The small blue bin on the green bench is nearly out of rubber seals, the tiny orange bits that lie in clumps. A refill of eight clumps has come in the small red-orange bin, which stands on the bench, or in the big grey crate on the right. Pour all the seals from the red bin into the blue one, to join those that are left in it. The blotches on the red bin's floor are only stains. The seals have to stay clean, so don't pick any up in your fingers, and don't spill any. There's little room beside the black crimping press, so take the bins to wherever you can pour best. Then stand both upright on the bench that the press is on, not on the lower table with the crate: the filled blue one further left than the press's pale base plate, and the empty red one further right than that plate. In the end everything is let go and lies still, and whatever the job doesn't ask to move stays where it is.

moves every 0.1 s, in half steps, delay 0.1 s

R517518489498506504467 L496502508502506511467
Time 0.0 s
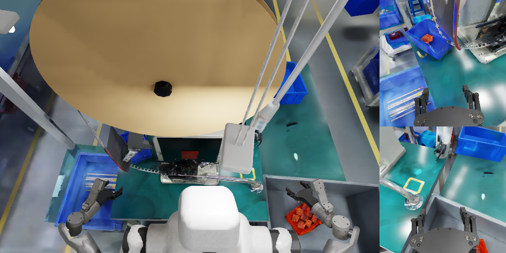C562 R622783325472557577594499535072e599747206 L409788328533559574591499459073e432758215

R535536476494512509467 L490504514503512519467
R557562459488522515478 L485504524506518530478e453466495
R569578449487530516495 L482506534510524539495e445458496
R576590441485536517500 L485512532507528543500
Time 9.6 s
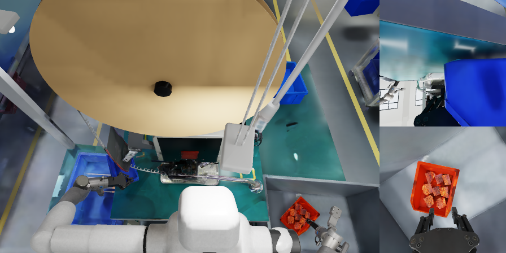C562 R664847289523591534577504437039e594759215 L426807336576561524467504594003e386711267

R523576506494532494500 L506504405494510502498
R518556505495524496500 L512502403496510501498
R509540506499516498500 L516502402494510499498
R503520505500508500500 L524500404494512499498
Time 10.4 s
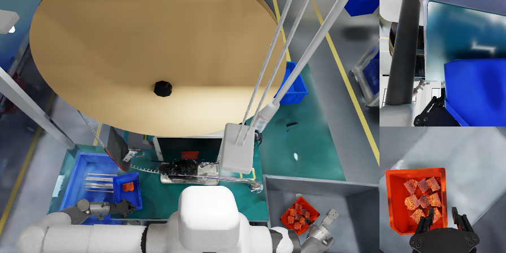C562 R668860290532591525564499423039e589769226 L436808302578562509483507598003e387696265

L556510479499510498498
Re507494493 L543510493
Re507494493 L534510496
L518506498
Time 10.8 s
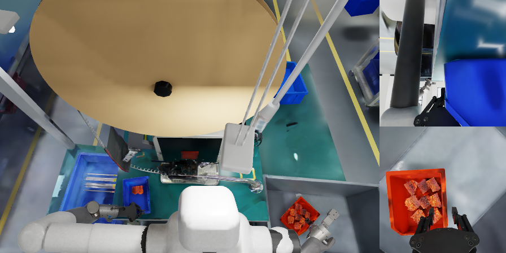C562 R668860290532591525564499423039e590768226 L445810300578562506487507599003e387697267

L508502497
L503500498
L503500498
L503500498
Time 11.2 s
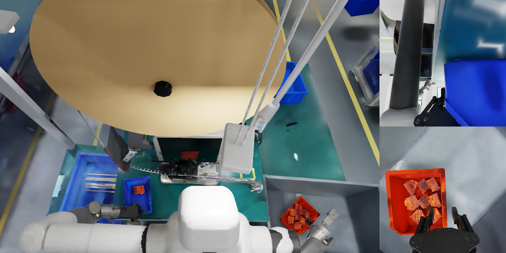C562 R668860290531591525564499423039e590768225 L445810300579561506487507599003e387697267

L502502496
L502502496
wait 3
R503518501 L502500499500500500528
R504536502 L502500499500500500528
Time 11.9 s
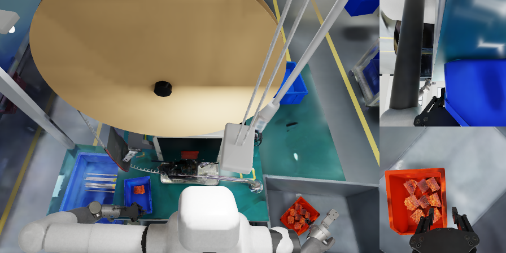C562 R669861289532591525564499423039e591768226 L446810299579561505488507599008e387697267

R503546508 L498500501500500500522
R505546511 L498500501501500502506
R506536508
R504526507
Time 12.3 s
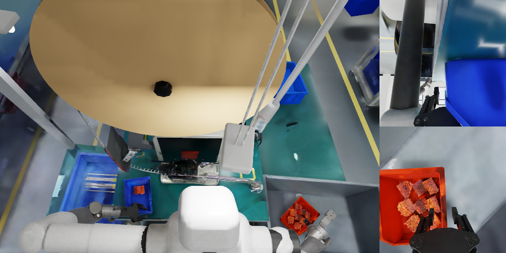C562 R670870290532591525564499423039e593769230 L446810299579561505488507599030e387696267

R501512504500498500461 L484478501
R499504506500498500461 L468456500499500498500
R499500503500500500474 L446438498
R499500503500500500493 L431430498499502498500
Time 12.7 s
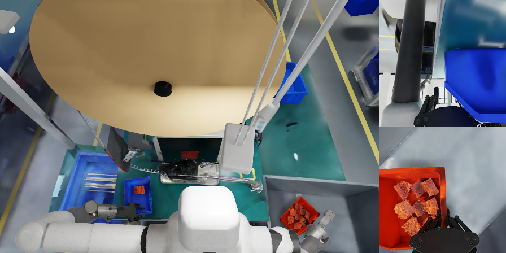C562 R670872290532591525564499423007e594770231 L441802299580560505488508599030e389691267

R499500503500500500493 L410440503
R499500503500500500493 L401454507498500501500
L382476512497498509500
L370492518498496518500
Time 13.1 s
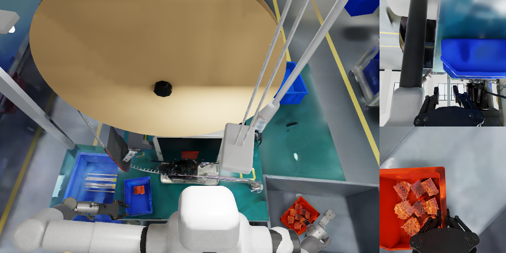C562 R670872290532591525564499423007e594770231 L421792300580560504488510599030e391684268

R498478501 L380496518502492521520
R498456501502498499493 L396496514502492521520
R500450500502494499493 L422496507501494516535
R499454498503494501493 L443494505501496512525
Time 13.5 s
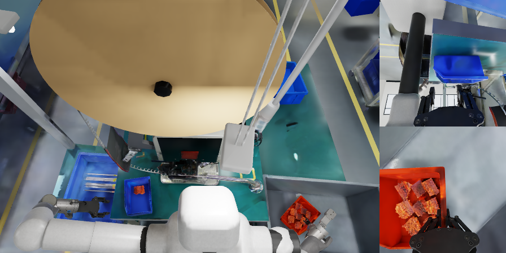C562 R669866291531591526566499425007e593769229 L400791303571570508482507598057e391684268

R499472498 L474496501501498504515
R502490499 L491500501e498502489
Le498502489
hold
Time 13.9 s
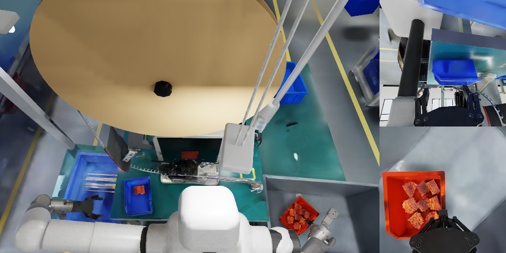C562 R669862291531591527567499426000e593767226 L397790303569572509481506598072e391684267

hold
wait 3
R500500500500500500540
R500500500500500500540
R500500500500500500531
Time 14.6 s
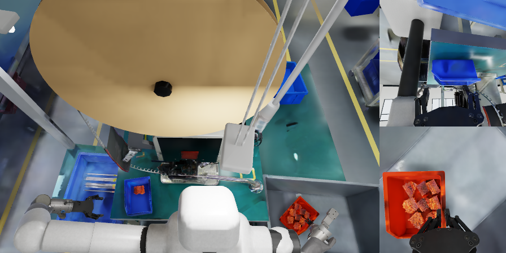C562 R669862291531591527567500426028e593767226 L397790303569572509481506598072e391685267

R500500500500500500511
hold
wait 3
R503524501
R504548502499502498500
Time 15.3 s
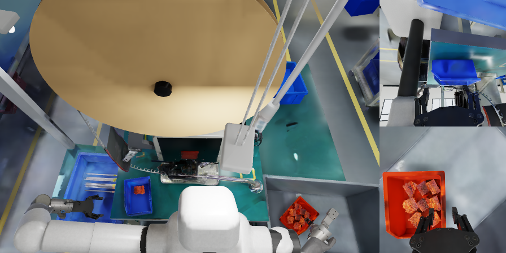C562 R670864291531591527567500425039e593768227 L397790303569572509481506598072e391685267

R499552503
R498544504498502501500
R501522502500502500461
R501506504499500498461
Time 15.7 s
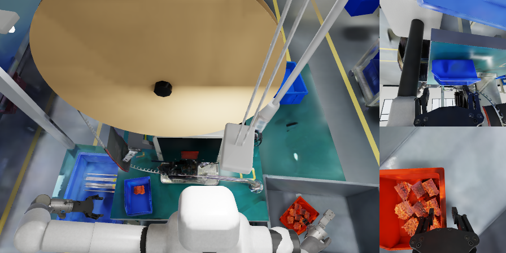C562 R670872291531591526565499424026e594770231 L397790303569572509481506598072e391685267

R501500502499500498474
R498500501500500500493
R498502501500500500493
R498502501500500500493
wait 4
R498488501
R498476501
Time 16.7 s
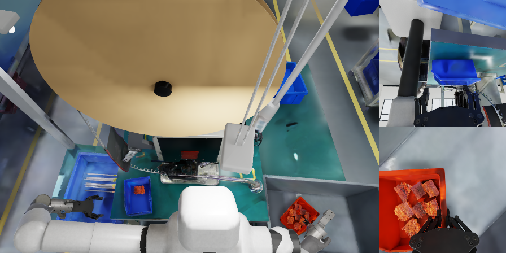C562 R670871291532591526565499424007e594769231 L397790303569572509481506598072e391685267

R500466500500496500493
R503460498
R503462498502496499493
R504468499503494498493
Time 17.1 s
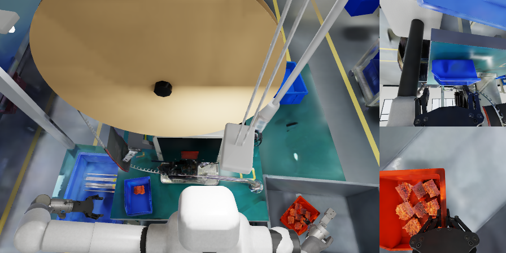C562 R669865291531591527567499426007e593768228 L397790303569572509481506598072e391685267

R502482496
R503492498
R504494502
R504496502
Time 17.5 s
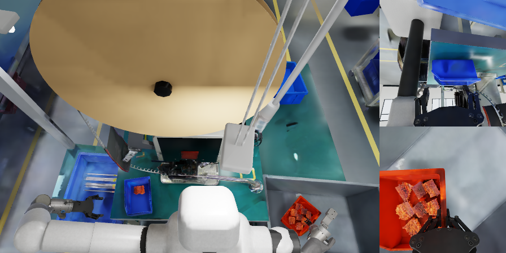C562 R669863291530591528568499427007e593767226 L397790303569572509481506598072e391685267

R504496502
R504496502
R504496502
R503496501
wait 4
R489476498502490503493
R478454496503478505493
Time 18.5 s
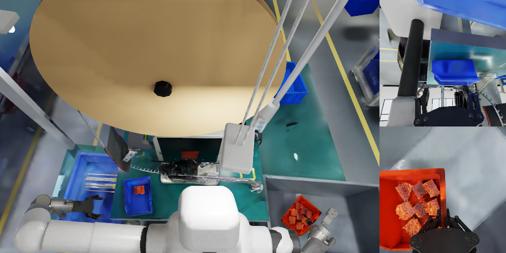C562 R668861291528591530570502429007e594764222 L397790303569572509481506598072e391685267

R465422487503466505493
R448400484506456508493
R440388483507452510493
R437388482504452509493
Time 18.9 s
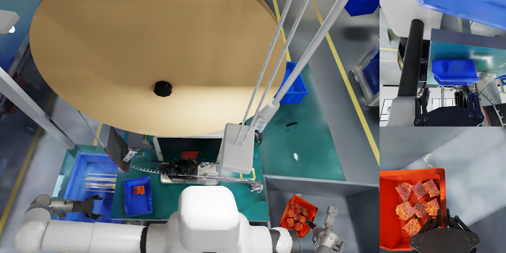C562 R657841291512590542587510453007e599751210 L397790303569572509481506598072e391685267

R431390487504452509493
R426394490505452511493
R416404497503454512493
R410410503503456512493
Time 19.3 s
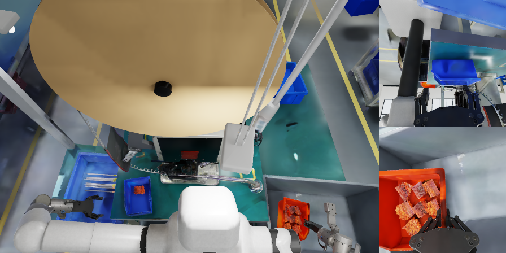C562 R641819290488588546597520486007e604733201 L397790303569572509481506598072e391685267

R398424513506458513493
R391436521505458514493e504478495
R381452532505458514493e510504508
R380462545507460514493
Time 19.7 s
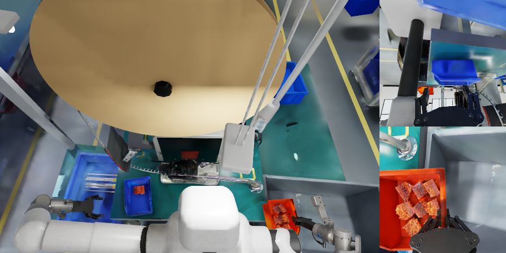C562 R618805294466584542594530517007e608725200 L397790303569572509481506598072e391685267

R375474548504460517493
R376480552504460517493
R376484555505458518493e560532561
R376486555505458518493
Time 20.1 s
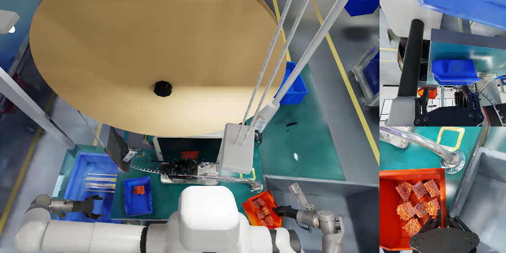C562 R593801304445577531581540544007e617728209 L397790303569572509481506598072e391685267

R374490553507456514493
R372490550508454512493
R384492540508456509493
R399494532509460506493
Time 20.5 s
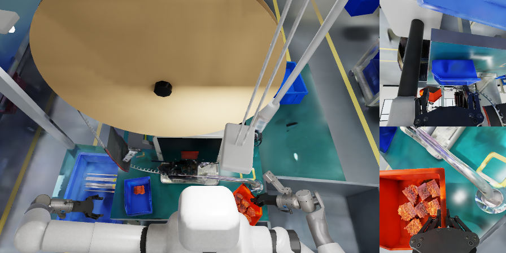C562 R568799314431571515559543568007e629734227 L397790303569572509481506598072e391685267

R413494525510466500493
R423494518512468499493
R427492510512466499493
R435494510512466497493
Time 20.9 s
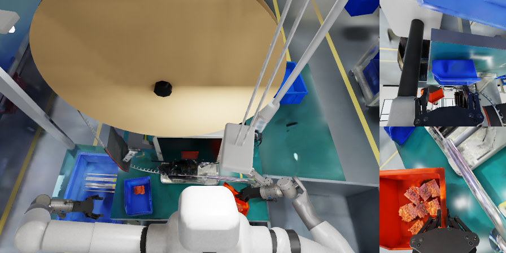C562 R551798316429570503540538583007e635738245 L397790303569572509481506598072e391685267

R435494510515466494493
R431492513519464492493
R412490516523464494493
R396488522527464497493
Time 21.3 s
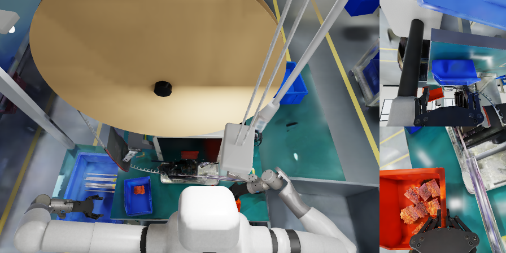C562 R538798319434575495520524595007e631746261 L397790303569572509481506598072e391685267

R375488515529466497493
R362488511531470499493
R356484494528472503493
R361484483526476502493
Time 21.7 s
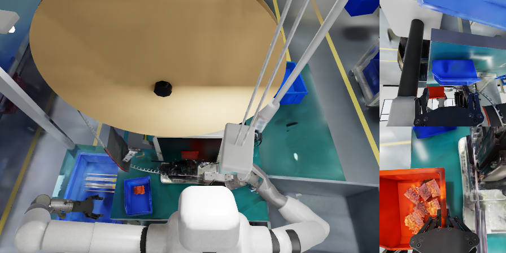C562 R513797321437578497500503600007e619757278 L397790303569572509481506598072e391685267

R362474478527476504493
R361466480528472505493
R371462484529466504493
R377462486532462505493
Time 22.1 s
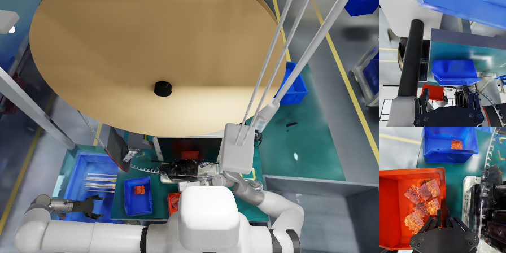C562 R486792317435576500481483597007e602763293 L397790303569572509481506598072e391685267

R402466484529462504493
R426472483523466502493
R452482489517476500493
R467488494513484501493
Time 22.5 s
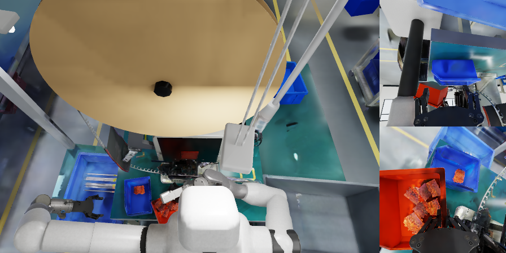C562 R470786314434575498460467585007e590760305 L397790303569572509481506598072e391685267

R483498497506492498493
R492500498e496488515
Re501490509
hold
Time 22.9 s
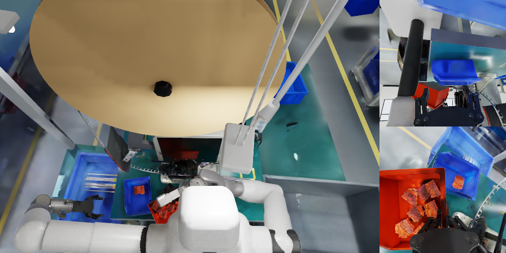C562 R468785313434575497456465583007e587759308 L397790303569572509481506598072e391685267

hold
hold
hold
hold
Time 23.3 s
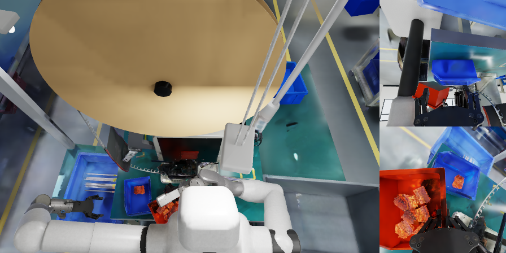C562 R468785313434575497456465583007e587758308 L397790303569572509481506598072e391685267

hold
hold
hold
R499500496504488499493
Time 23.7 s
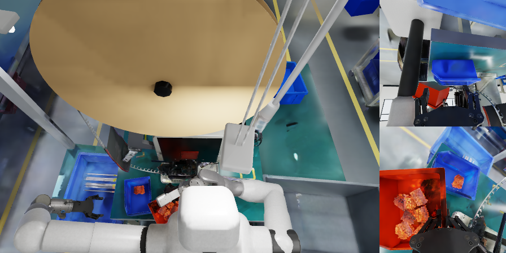C562 R468786313434575497456465583007e587758309 L397790303569572509481506598072e391685267

R500502490509478499493
R501504487517468496493
R501506487520458494493
R497502488523454494493e485446549
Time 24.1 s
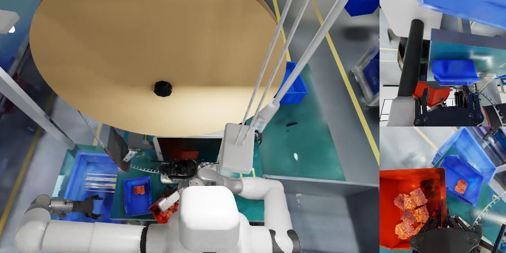C562 R468786310437577490438458567007e586753313 L397790303569572509481506598072e391685267

R492502488525454495493e479440551
R486498490528454495493
R482494488529454497493
R473486489530454501493
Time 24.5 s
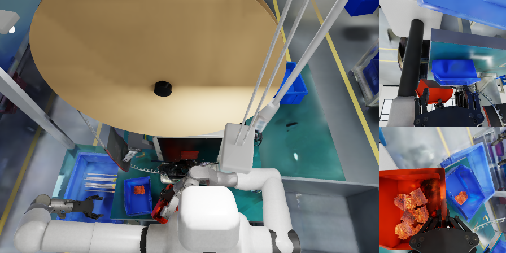C562 R465786307444581485420450533007e581743321 L397790303569572509481506598072e391685267

R469482490529454504493e462444533
R461474488529456511493e465444531
R458466487532458515493
R460458491530458516493
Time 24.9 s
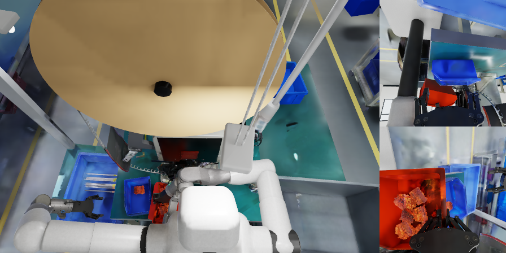C562 R458781304443580484419441495007e574734327 L397790303569572509481506598072e391685267

R463450496528458520493
R476454504528460520493
R487460506528460520493
R502476506528458517493
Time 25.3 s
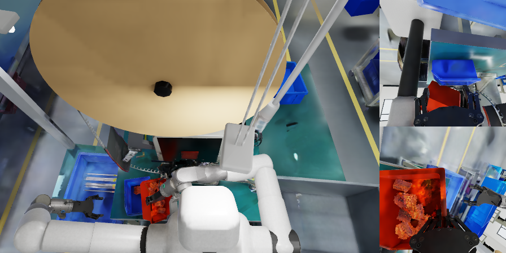C562 R452772303437575481436436459007e572728329 L397790303569572509481506598072e391685267

R513490508529460514493
R527502501529460507493
R537508490530458501493
R545508481529456500493
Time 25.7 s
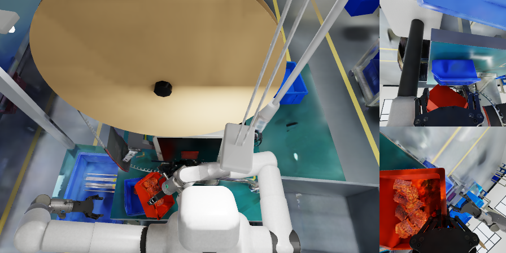C562 R457772303439576477458444428007e576724330 L397790303569572509481506598072e391685267

R554508473529454500493
R566508472527454501493e535502495
R575508471526454502493e546506493
R570504479521458505493
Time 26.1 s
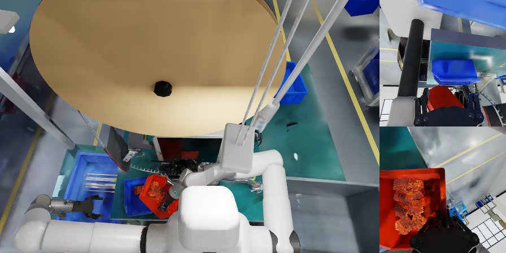C562 R470774298447581474487461409007e582722329 L397790303569572509481506598072e391685267

R570500486519460507493
R560496496516466506493e549486491
R549494498513470505493e543466495
R541492506515472504493
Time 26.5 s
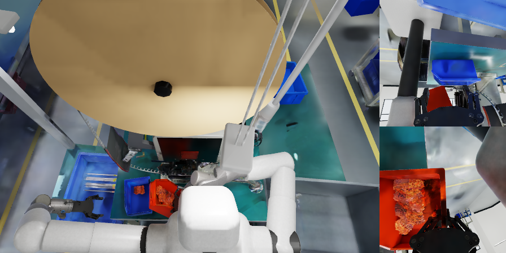C562 R481773296451581470514473405007e591720328 L397790303569572509481506598072e391685267

R537490504512474504493
R527484504512470504493e518430502
R521480505513466505493e509412503
R509472510517462508493
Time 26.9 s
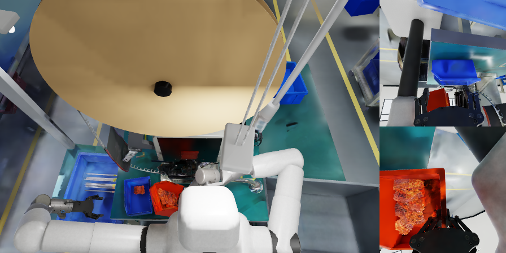C562 R487770295455582465537482409007e594710328 L397790303569572509481506598072e391685267

R500466507518458509493
R480462499519454514493
R466462496520454515493
R450464490522456519493
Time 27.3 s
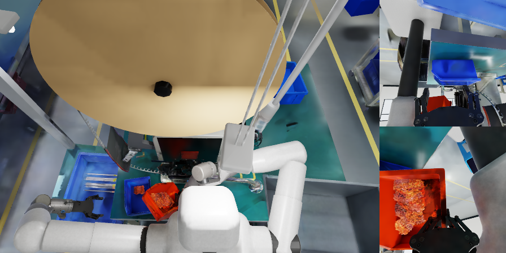C562 R484763295460583461567497425007e589698329 L397790303569572509481506598072e391685267

R439466485525458522493
R424468481525462526493
R417472484526464531493
R405486487521470534493
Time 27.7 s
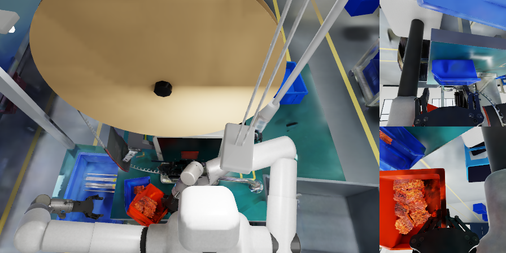C562 R469757291455582464583523450007e578693330 L397790303569572509481506598072e391685267

R396496493516478535493
R403520496505486535493e449514503
R411536500496490537493e459524504
R436562512486502529493
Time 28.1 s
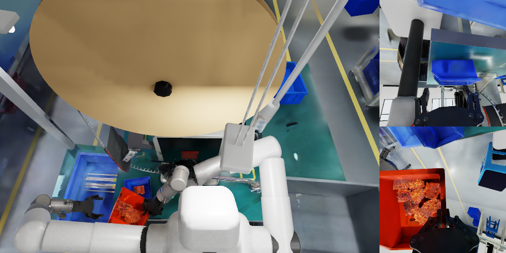C562 R449759290439570462579549463007e568698331 L397790303569572509481506598072e391685267

R452574511476512526493
R465576509469520518493e497576502
R468570507466526514493e493566497
R475550512470526509493
